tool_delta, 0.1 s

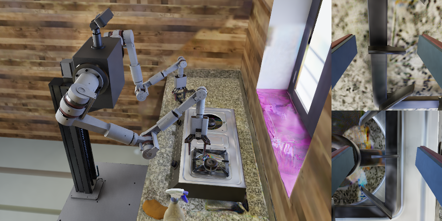R 153 991 1068, -4 94 -33, -99 -1 11, 63. L 106 1156 1846, 1 100 0, 92 -1 40, 63. Camera 1176, 0 56 83, 100 0 0

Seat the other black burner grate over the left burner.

R500500500500500500501 L500500500500500500497
